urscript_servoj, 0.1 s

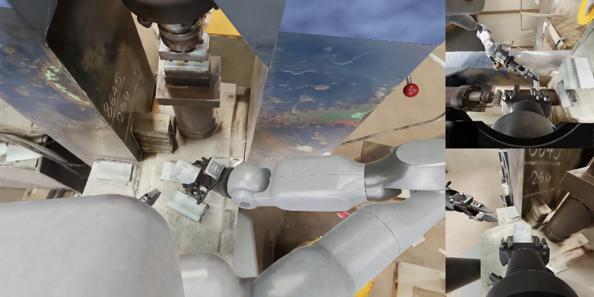R joints 13 28 -93 125 68 -20 17, 327 -59 186, 31 51 -80, 86 -51 1, 65. L joints 82 -37 17 -106 73 5 -37, 268 29 245, 61 -79 1, 0 -1 -100, 44. Camera 73 -137 1192, 31 -3 -95, -9 -100 0
servoj([0.2278, 0.4899, -1.6311, 2.1862, 1.1945, -0.3526, 0.3046]) # right
rq_move(69) # right
servoj([1.4250, -0.6456, 0.2982, -1.8542, 1.2673, 0.0803, -0.6490]) # left
rq_move(129) # left

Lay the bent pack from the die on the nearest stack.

servoj([0.2002, 0.4901, -1.6497, 2.1875, 1.1699, -0.3302, 0.3231]) # right
rq_move(187) # right
